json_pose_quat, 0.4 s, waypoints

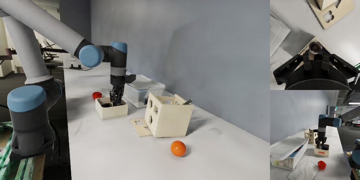R 364 20 54, 0 0 -100, -67 -74 0, 45. Camera 125 -628 356, 44 85 -30, 90 -44 8
{"arm": {"position": [0.364, 0.020, 0.054], "rotation": [0.001, -0.934, 0.358, -0.002], "gripper": 0.045}}

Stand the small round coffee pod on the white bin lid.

{"arm": {"position": [0.362, 0.022, 0.086], "rotation": [0.000, -0.933, 0.359, 0.001], "gripper": 0.005}}
